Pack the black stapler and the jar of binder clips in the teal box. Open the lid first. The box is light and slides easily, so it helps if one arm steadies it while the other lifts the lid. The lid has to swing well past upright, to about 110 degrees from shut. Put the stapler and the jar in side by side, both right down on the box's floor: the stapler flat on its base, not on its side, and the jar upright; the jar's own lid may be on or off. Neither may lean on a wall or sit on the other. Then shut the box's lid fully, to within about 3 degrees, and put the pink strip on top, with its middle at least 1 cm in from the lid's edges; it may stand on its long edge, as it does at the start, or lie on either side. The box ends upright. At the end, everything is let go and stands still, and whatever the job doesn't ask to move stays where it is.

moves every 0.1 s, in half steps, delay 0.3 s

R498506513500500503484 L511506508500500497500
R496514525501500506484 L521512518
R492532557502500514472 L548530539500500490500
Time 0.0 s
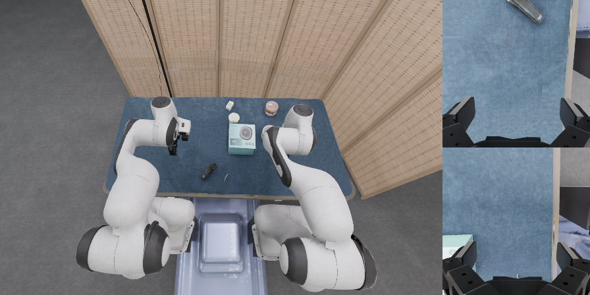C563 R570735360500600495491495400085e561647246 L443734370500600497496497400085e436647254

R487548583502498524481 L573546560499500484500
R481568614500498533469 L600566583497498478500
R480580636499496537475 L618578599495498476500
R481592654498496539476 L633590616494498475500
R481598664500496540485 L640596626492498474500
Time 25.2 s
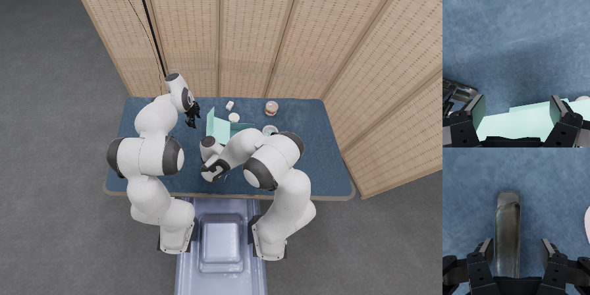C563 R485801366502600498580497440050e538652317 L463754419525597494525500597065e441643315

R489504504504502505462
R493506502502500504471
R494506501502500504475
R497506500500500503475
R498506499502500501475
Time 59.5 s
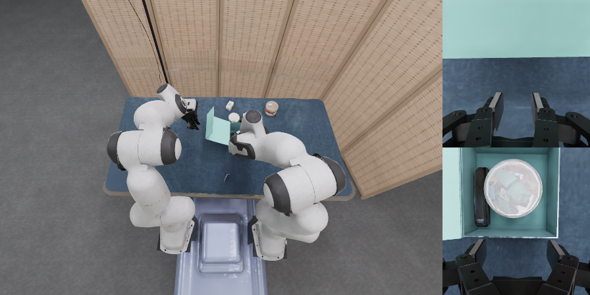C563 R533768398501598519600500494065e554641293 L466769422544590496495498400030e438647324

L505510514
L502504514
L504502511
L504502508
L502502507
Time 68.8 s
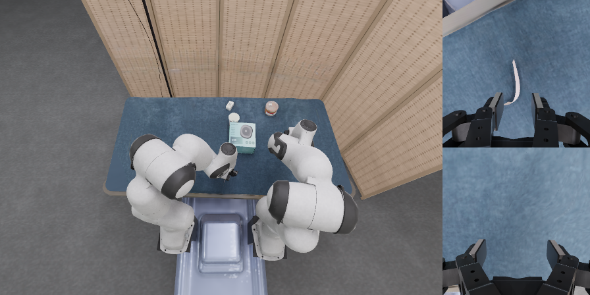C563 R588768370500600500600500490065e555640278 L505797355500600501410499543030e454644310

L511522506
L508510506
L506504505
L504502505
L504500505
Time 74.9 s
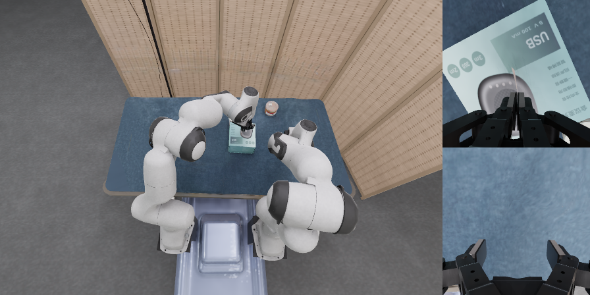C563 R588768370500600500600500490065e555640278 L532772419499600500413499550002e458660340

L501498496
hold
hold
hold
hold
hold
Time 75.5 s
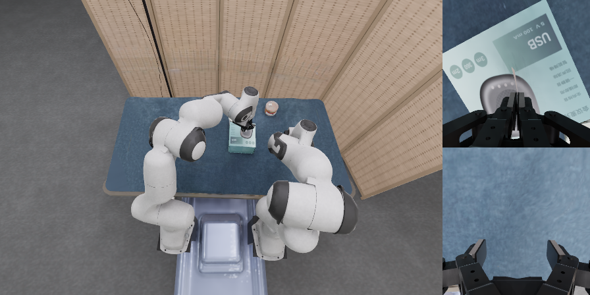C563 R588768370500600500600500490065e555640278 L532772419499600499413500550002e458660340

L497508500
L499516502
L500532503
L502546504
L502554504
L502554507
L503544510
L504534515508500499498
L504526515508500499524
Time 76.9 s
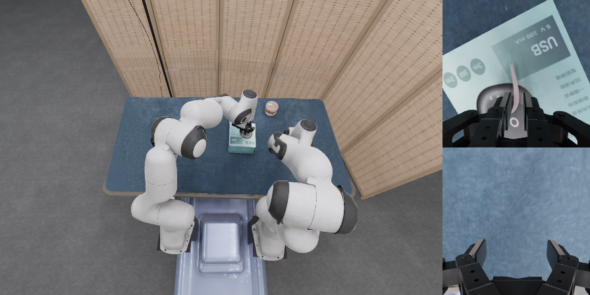C563 R588768370500600500600500490065e555640278 L532779417500600496413502550024e459663343

L502516511507498500500
L504512505
L503506500
hold
hold
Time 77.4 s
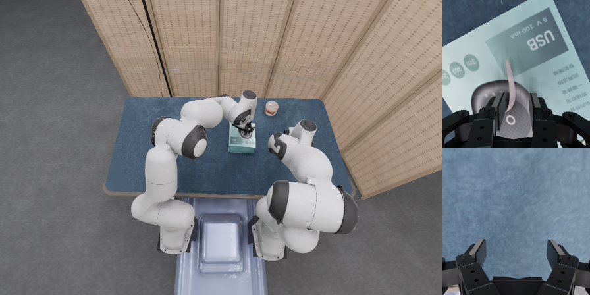C563 R588768370500600500600500490065e555640278 L532780419500600499413500550026e459663343

hold
L497496500
L499492502
L500476500500500500514
L500460500500500500514
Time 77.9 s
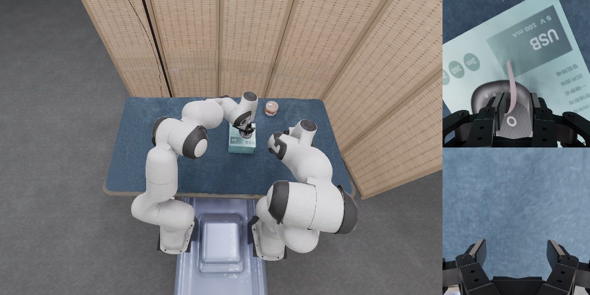C563 R588768370500600500600500490065e555640278 L532781419499600500413500549026e460663343

L494428498500500500526
L488400493500500500517
L469380481497500500530
L452370471494502501522
L431382458492504501523
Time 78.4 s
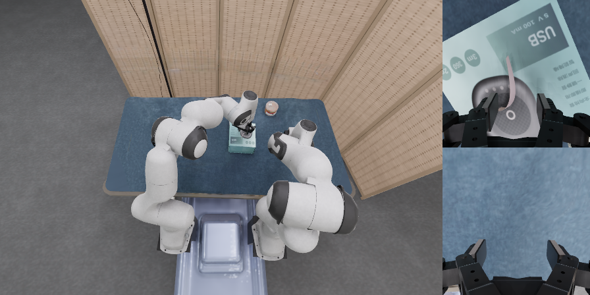C563 R588768370500600500600500490065e555640278 L532774421500600503413499549052e458660339

L417398447492504501515
L423428446492504501508
L433450446492504501500
L458472453492504501500
L476484459493506500500
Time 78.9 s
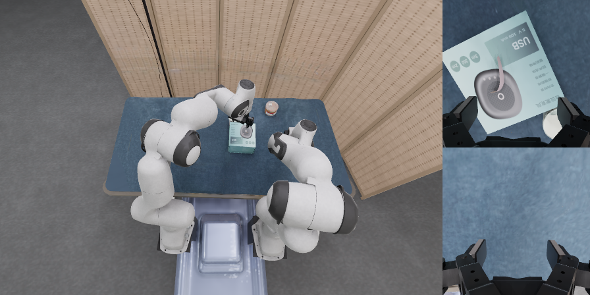C563 R588768370500600500600500490065e555640278 L522756419500600503412498548080e454652330

L489490464491506498500
L495492471491506498500
L498490476492504497500
L497490478494504498500
L496490482494504498500
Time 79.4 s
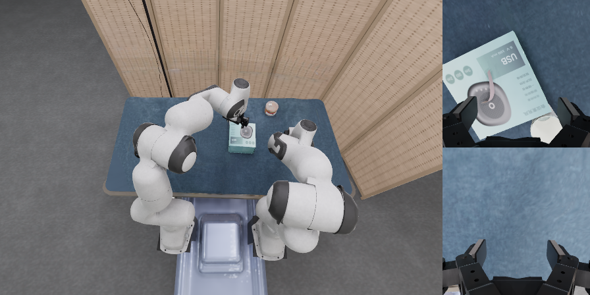C563 R588768370500600500600500490065e555640278 L518755416499600503412497548080e452649325

L495490486
L496494492
L498498496
hold
hold
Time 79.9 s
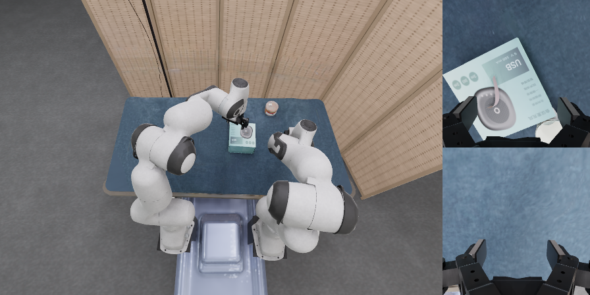C563 R588768370500600500600500490065e555640278 L518753413500600500413500550080e451648324

hold
hold
L502500504
L502500504
L502500504
L502500504
L502500504
L502500504
L502500504
L502500504
L502500504
L502500504
L502500504
L502500504
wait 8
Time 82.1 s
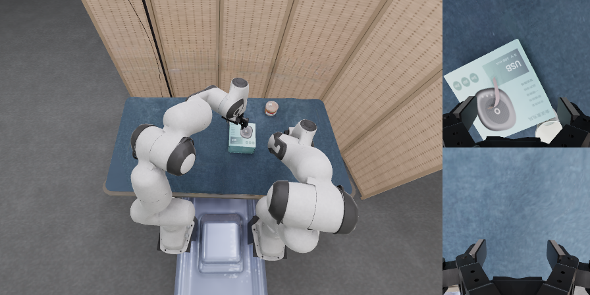C563 R588768370500600500600500490065e555640278 L518753413500600500413500550080e451648324

hold
hold
hold
hold
hold
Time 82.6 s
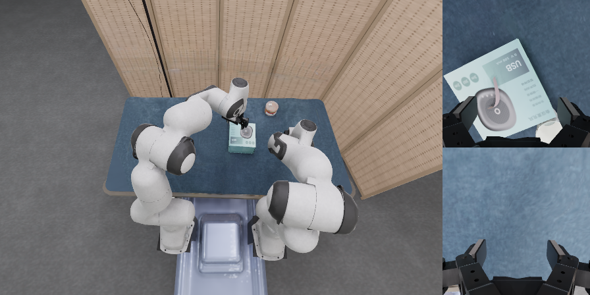C563 R588768370500600500600500490065e555640278 L518753413500600500413500550080e451648324

done
